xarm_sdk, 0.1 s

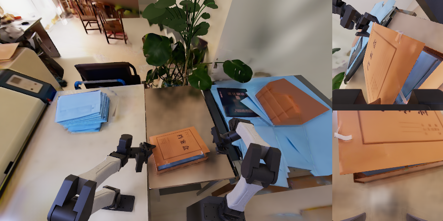R 326 -270 49, -8 55 -83, 99 12 -1, 74. L 274 112 83, 25 -90 -36, -63 13 -76, 25. Camera -52 23 865, 62 4 -79, 8 -100 2
right.set_servo_cartesian([325.9, -269.8, 49.1, -179.3, -33.9, 96.6])
right.set_gripper_position(850)
left.set_servo_cartesian([274.1, 111.5, 83.2, -115.5, -32.4, -150.0])
left.set_gripper_position(285)

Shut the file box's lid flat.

left.set_servo_cartesian([274.2, 125.7, 84.3, -113.5, -22.9, -152.7])
left.set_gripper_position(286)
